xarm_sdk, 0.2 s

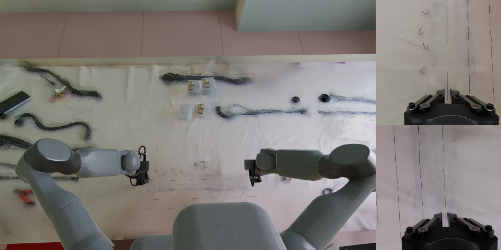R 363 -322 19, 1 -1 -100, 100 -1 1, 12. L 364 187 18, 0 -19 -98, -100 0 1, 12. Camera 58 22 1312, 42 -3 -91, -3 -100 2
right.set_servo_cartesian([363.1, -322.3, 19.4, 179.7, 0.5, 89.6])
right.set_gripper_position(117)
left.set_servo_cartesian([364.3, 186.6, 17.7, 179.7, -11.2, -89.8])
left.set_gripper_position(117)

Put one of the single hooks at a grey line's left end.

right.set_servo_cartesian([366.6, -321.3, 43.6, 179.6, -0.2, 89.7])
right.set_gripper_position(222)
left.set_servo_cartesian([370.6, 182.3, 35.2, 179.7, -10.6, -91.6])
left.set_gripper_position(115)
